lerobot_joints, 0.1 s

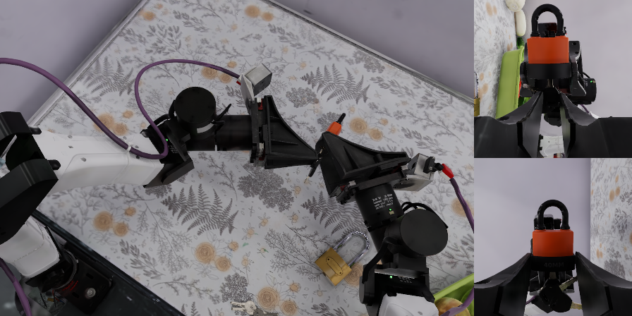R joints 24 106 51 55 -24 91, 410 -6 201, 66 75 -3, -3 -1 -100, 48. L joints -23 102 47 53 34 -88, 378 16 203, 56 -83 -4, 1 -4 100, 20. Camera 139 -6 762, 29 19 -94, 54 -84 0
{"right_j1.pos": 24.1, "right_j2.pos": 106.3, "right_j3.pos": 50.6, "right_j4.pos": 54.7, "right_j5.pos": -24.2, "right_j6.pos": 91.1, "right_grip.pos": 51, "left_j1.pos": -22.7, "left_j2.pos": 102.1, "left_j3.pos": 47.0, "left_j4.pos": 52.7, "left_j5.pos": 34.0, "left_j6.pos": -88.1, "left_grip.pos": 22}

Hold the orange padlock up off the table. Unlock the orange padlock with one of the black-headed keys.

{"right_j1.pos": 24.1, "right_j2.pos": 106.3, "right_j3.pos": 50.7, "right_j4.pos": 54.5, "right_j5.pos": -25.2, "right_j6.pos": 90.9, "right_grip.pos": 4, "left_j1.pos": -22.4, "left_j2.pos": 102.3, "left_j3.pos": 48.8, "left_j4.pos": 49.6, "left_j5.pos": 34.1, "left_j6.pos": -86.5, "left_grip.pos": 0}
